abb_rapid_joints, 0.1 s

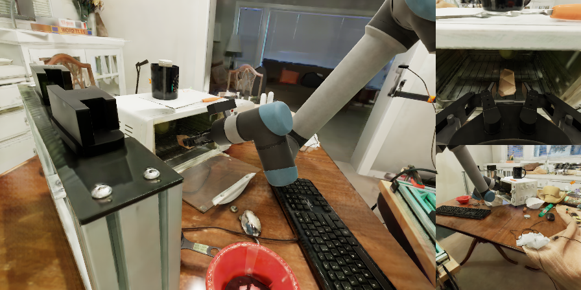R joints -186 -44 109 -214 -99 5, 737 12 99, 83 -25 -50, -29 -96 0, 52. Camera 481 553 378, 28 -85 -44, -93 -36 11
MoveAbsJ [-186.4,-44.2,109.1,-214.2,-99.3,5.5], vmax, fine, tool0;
g_MoveTo 52.1;

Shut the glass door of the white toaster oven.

MoveAbsJ [-186.2,-45.1,109.9,-214.4,-99.4,5.6], vmax, fine, tool0;
g_MoveTo 52.2;
